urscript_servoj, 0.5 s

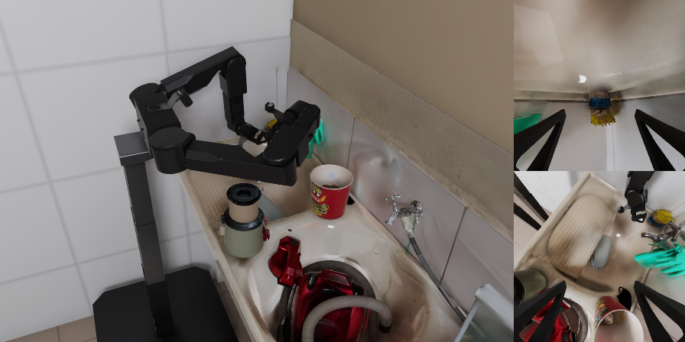R joints -96 43 84 -84 -95 78 61, 403 -142 559, -13 53 -83, 86 48 17, 99. L joints -73 -177 -6 102 16 4 -46, 501 292 310, 74 27 -62, -34 94 -1, 99. Camera -212 -1445 1393, 31 76 -56, 93 -38 0
servoj([-1.6749, 0.7571, 1.4724, -1.4684, -1.6542, 1.3616, 1.0715]) # right
rq_move(3) # right
servoj([-1.2779, -3.0856, -0.1124, 1.7752, 0.2757, 0.0678, -0.7976]) # left
rq_move(3) # left

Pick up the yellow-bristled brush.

servoj([-1.6723, 0.7571, 1.4724, -1.4710, -1.6542, 1.3616, 1.0715]) # right
rq_move(1) # right
servoj([-1.2763, -2.9963, -0.0617, 1.5803, 0.2007, -0.0233, -0.6242]) # left
rq_move(38) # left
